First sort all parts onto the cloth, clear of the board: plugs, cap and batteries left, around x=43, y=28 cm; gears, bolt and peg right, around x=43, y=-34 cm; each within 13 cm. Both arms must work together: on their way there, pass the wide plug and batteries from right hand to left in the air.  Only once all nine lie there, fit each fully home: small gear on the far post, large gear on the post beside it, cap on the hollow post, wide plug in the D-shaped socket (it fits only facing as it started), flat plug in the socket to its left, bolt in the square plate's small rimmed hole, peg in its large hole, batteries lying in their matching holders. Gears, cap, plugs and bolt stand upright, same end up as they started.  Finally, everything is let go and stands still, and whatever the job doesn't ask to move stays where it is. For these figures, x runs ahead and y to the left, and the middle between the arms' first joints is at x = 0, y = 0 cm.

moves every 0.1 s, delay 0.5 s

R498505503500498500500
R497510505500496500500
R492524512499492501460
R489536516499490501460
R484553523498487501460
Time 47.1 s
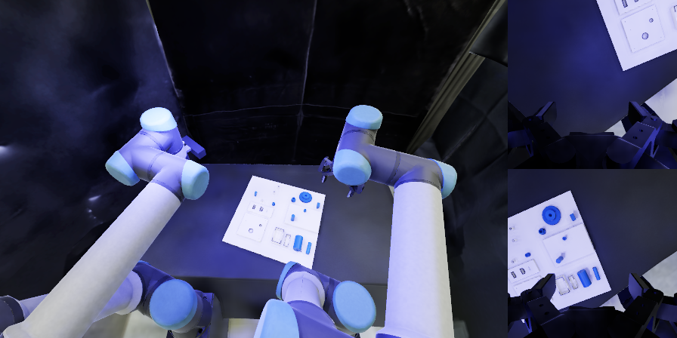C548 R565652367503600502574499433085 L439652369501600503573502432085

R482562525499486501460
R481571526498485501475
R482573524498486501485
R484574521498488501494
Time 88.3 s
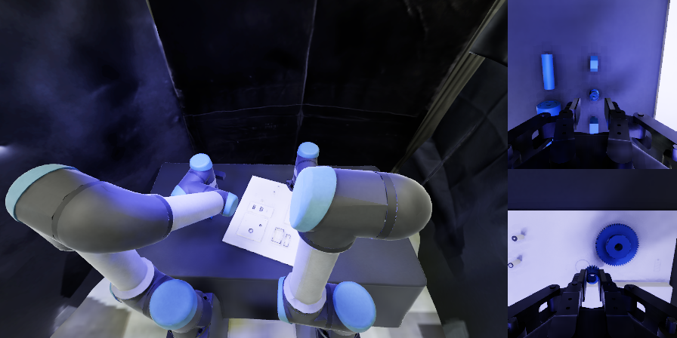C548 R549713402500600500594500466014 L448719393500600500594500466030

R555514487
R545516490
R526516494
R514514496
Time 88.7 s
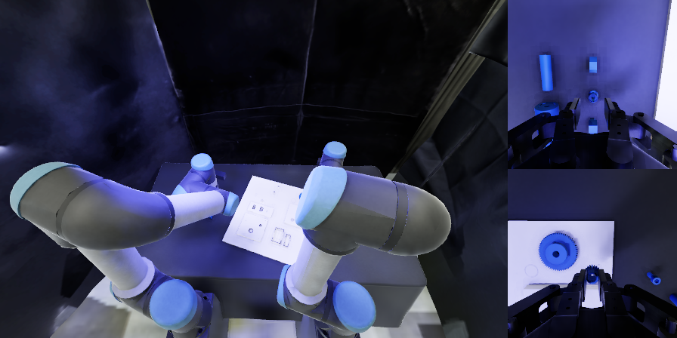C548 R574712397500600500594500466014 L448719394500600500594500466030

R503508498
R501503499
hold
hold
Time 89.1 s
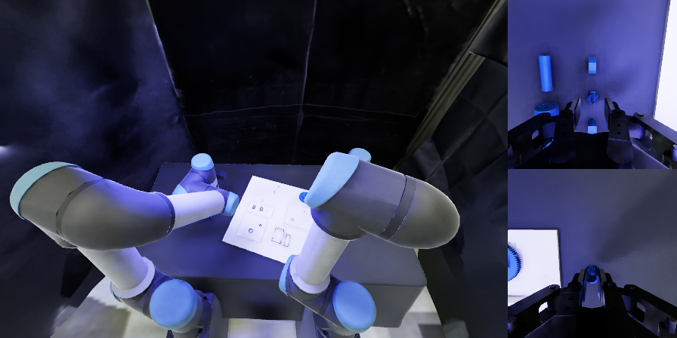C548 R592717394500600500594500466014 L448719394500600500594500466030

R500505500 L500505501
R500509500 L500511501
R500511500 L500515501
R499508499 L499516499
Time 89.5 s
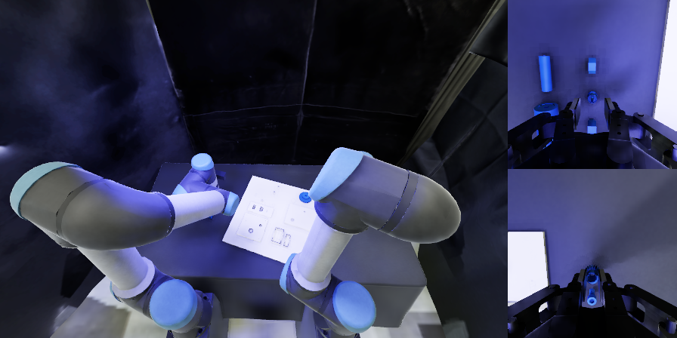C548 R593719393500600500594500466014 L448719394500600500594500466030

R499505499500500500514 L499512498
R499502499500500500514 L499509498
R498496500500500500514 L499505498
R497491501500500500507 L498504498
R486485506 L498502498
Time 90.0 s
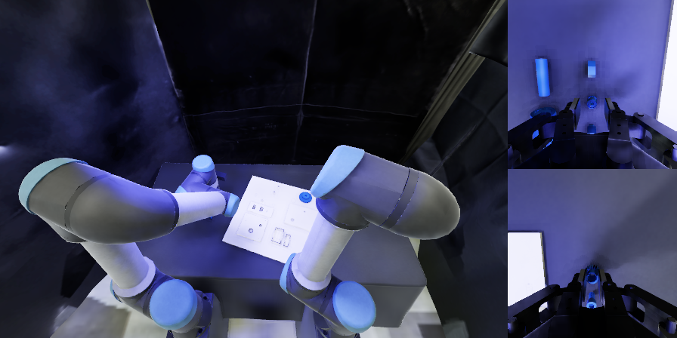C548 R593722393500600500594500466014 L449722395500600501594500466030

R475481510 L498502498
R458479518500500500519 L498502498
R448480522500500499519 L499502498
R441486526500500499519 L499502498
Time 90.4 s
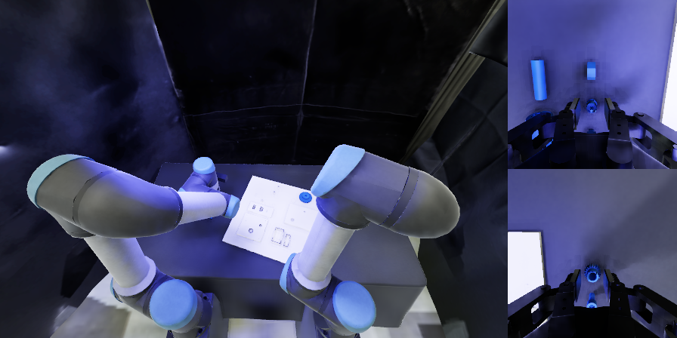C548 R592721393500600500594500466028 L449724395500600501594500466030

R440490525500500499506
R448498522
R456503518
R474509511
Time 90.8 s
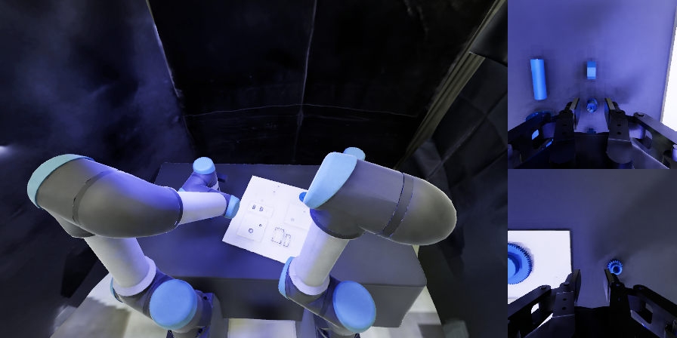C548 R577714399500600500594500466044 L449724394500600501594500466030

R485509507
R496506503
R498502501
R500500501
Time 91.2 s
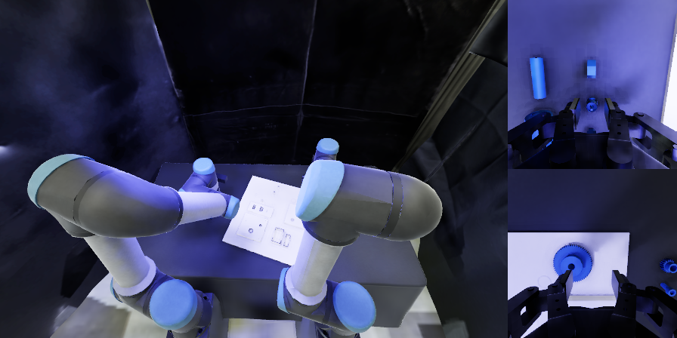C548 R560713406500600500594499466047 L448725394500600500594500466030

hold
R499505501
R499510501
R500514500
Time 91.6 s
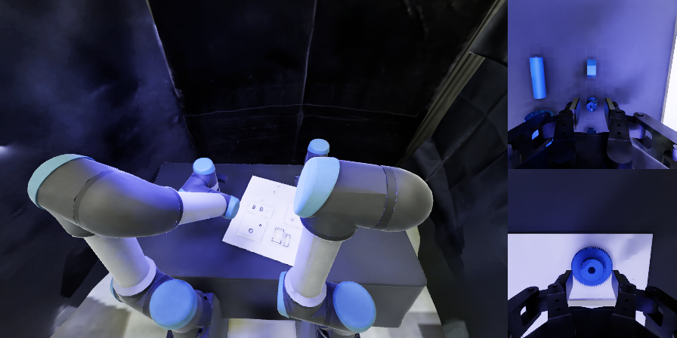C548 R557716408500600500594499466047 L448725394500600500594500466030

R500515500
R500511499
R499508499
R499503499
R500502499
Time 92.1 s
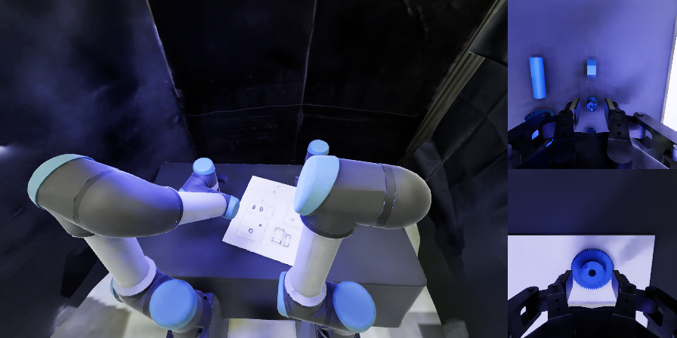C548 R556719408501600500594499466047 L448725394500600500594500466030

R500500499500500501460
R500499499500500501460
R499498499500500500460
R500498499500500500469
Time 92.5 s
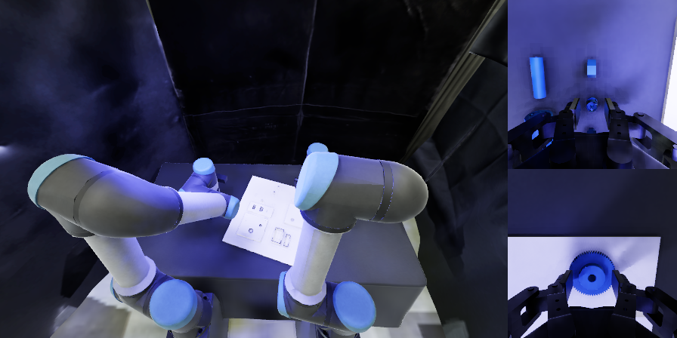C548 R556722408501600500594499466047 L448725394500600500594500466030

R501493500500500500469
R502488500500500500469
R514479500
R526473499
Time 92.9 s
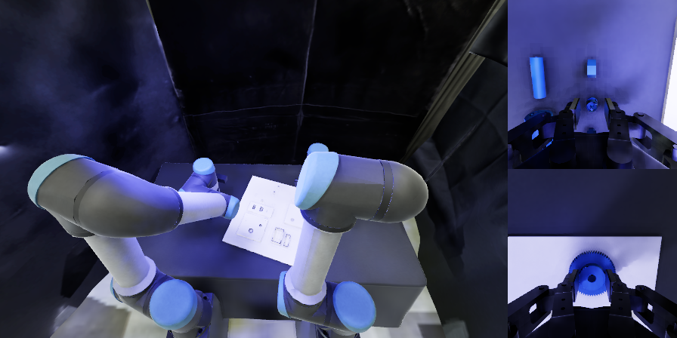C548 R556721408500600500594500466031 L448725394500600500594500466030

R548476500
R561484500
R571496500
R571503499
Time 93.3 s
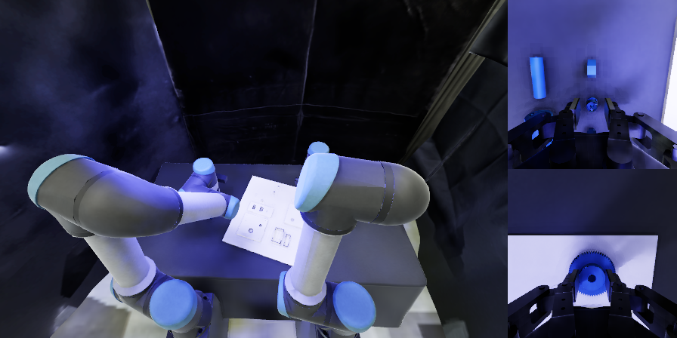C548 R558718408500600500594500466031 L448725394500600500594500466030

R560511499
R550515500
R530515500
R517513501
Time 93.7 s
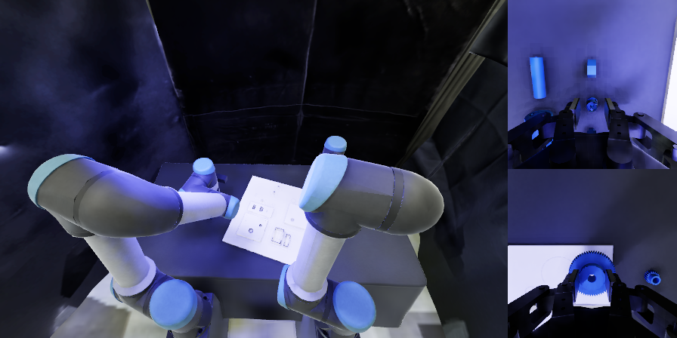C548 R578712407500600500594500466031 L448725394500600500594500466030

R505507501
R502503501
hold
hold
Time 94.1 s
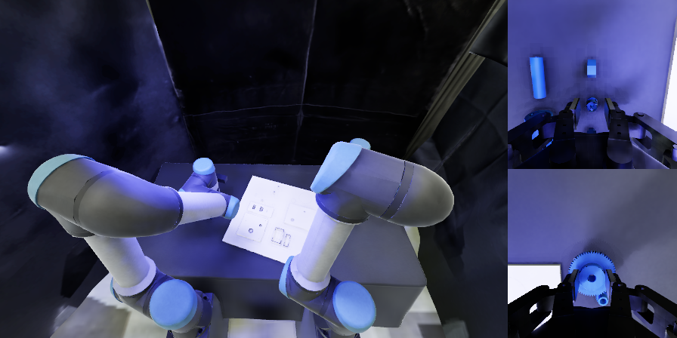C548 R597717407500600500594500466031 L448725394500600500594500466030

R501504500
R501509500
R500510500
R499509500
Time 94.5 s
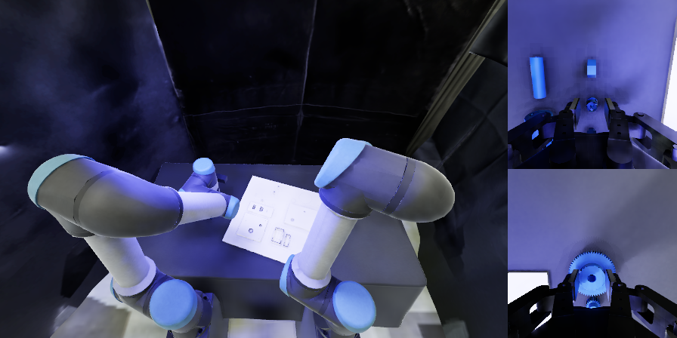C548 R598719407500600500594500466031 L448725394500600500594500466030

R499505499500500500514
R499503499500500500514
R499496498500500500514
R499490498500500500510
R495480487500500500486
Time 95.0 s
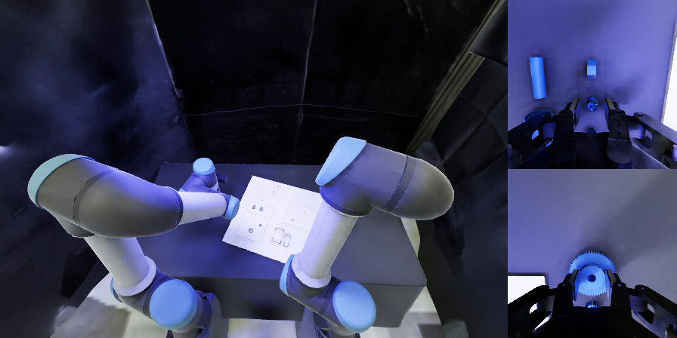C548 R598722408500600500594500466031 L448725394500600500594500466030

R491473477500500500486
R487480466500500500486
R486492462
R490506472
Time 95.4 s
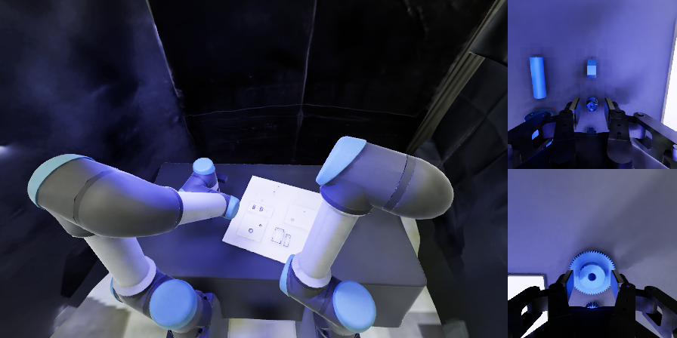C548 R598721407500600500594500466045 L448725394500600500594500466030

R495510486
R499508497
R499504498
hold
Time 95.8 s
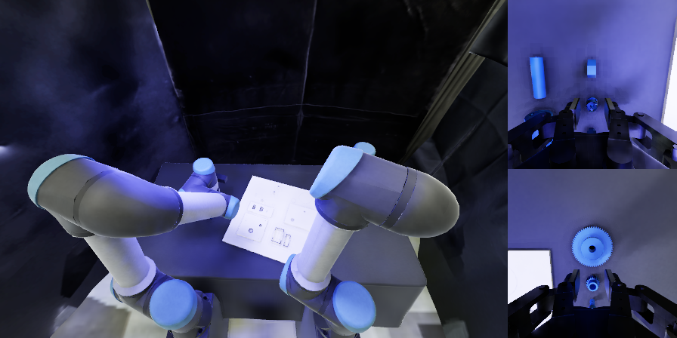C548 R594715397500600500594500466031 L448725394500600500594500466030

hold
hold
hold
hold
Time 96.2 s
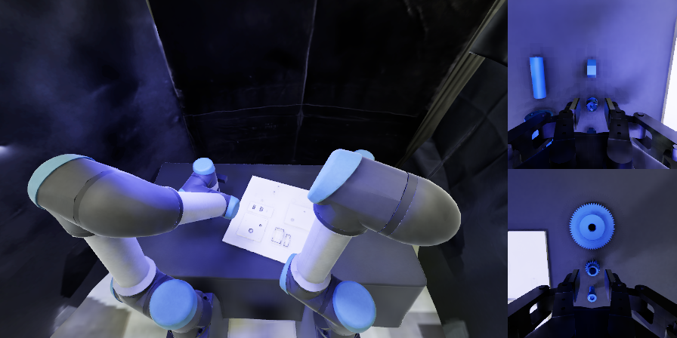C548 R593717393500600500594500466031 L448725394500600500594500466030

hold
R500505500 L500498500500500500470
R501510500 L500497500500500500470
R501515500 L500497501500500500471
R500515500 L500497501500500500486
R500511500 L502491502500500500488
R500507500 L503485502500501500488
R500503500 L516475505496501501488
